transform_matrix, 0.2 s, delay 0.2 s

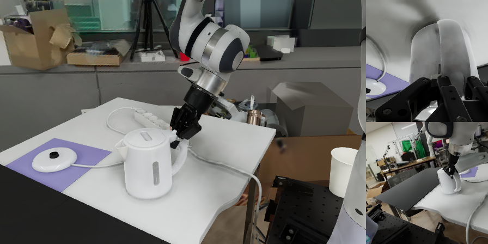R 463 -215 127, 36 43 -83, -77 64 0, 18. Camera 116 439 529, 39 -82 -42, -90 -43 0
matrix: -0.530 -0.766 0.363 0.463 -0.636 0.642 0.428 -0.215 -0.561 -0.004 -0.828 0.127; gripper: 0.018

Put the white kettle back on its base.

matrix: -0.594 -0.699 0.399 0.492 -0.577 0.715 0.394 -0.207 -0.560 0.004 -0.828 0.185; gripper: 0.000
